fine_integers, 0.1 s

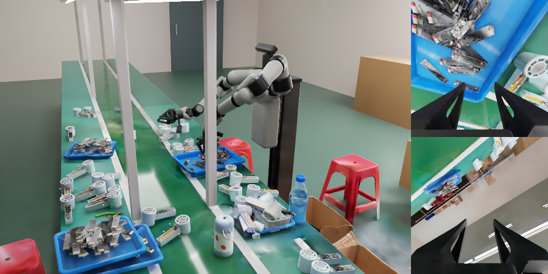R 519 -273 219, 99 13 -9, -5 83 56, 54. L 344 52 101, 1 1 -100, -52 85 0, 58. Camera 952 1704 839, -32 -88 -34, -94 34 0
51880,-27342,21860,3902,16471,5441,5366,34359,5177,10051,-8480,30152,88,5843

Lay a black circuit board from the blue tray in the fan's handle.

51889,-27351,21877,3902,16466,5441,5546,36204,2345,9705,-10117,29739,22,5822
